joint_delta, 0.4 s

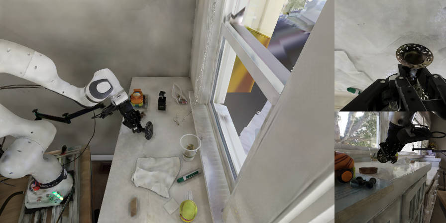R joints -24 -26 45 -151 -32 139 78, 449 53 55, 34 -53 -78, 61 75 -24, 23. Camera 375 -617 753, 24 71 -66, 95 -32 0

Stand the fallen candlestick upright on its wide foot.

R510579479612499357249478
